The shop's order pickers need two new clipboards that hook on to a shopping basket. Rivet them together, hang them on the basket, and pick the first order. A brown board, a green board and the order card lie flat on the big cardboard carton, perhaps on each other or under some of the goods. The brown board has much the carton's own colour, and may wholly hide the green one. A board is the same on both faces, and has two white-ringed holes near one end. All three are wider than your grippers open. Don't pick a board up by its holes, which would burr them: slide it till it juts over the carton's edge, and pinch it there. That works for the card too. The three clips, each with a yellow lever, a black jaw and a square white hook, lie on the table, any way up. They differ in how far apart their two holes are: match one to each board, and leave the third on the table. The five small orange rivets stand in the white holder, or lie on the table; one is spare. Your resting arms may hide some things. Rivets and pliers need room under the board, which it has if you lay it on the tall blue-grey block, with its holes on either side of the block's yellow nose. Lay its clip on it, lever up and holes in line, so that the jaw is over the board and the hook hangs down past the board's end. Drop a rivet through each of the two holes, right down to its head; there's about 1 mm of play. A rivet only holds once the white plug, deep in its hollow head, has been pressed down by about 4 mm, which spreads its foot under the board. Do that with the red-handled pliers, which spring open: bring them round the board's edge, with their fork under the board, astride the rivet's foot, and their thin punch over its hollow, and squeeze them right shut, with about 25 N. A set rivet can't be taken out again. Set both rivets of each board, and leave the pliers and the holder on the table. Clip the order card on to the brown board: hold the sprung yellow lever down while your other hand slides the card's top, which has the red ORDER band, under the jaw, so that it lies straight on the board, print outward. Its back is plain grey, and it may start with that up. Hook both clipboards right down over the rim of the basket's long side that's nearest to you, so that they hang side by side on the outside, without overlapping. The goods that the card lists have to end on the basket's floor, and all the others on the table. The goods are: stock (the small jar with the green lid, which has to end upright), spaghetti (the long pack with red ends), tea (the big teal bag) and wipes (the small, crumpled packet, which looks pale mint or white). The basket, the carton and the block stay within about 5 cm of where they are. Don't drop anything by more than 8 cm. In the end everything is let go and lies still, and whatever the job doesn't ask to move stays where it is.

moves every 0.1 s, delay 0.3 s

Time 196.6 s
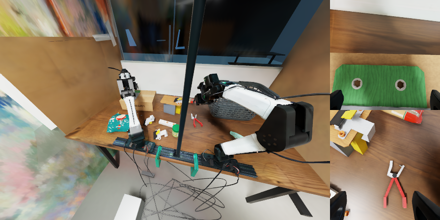C539 R562597393491574566599500514070 L415617487505576565600501492091

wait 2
L497513498499500499500
L492526497498500498500
L492531496
L494533494496500498500
L496527494497500499500
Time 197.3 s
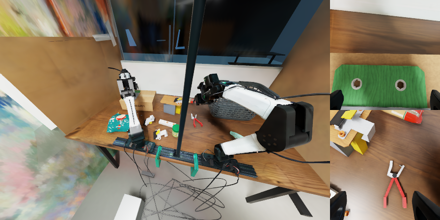C539 R562597393491574566599500514070 L415618487505576565600501491091

L499519494
L499514491
L499509489
L499508485
L499508483497499499500
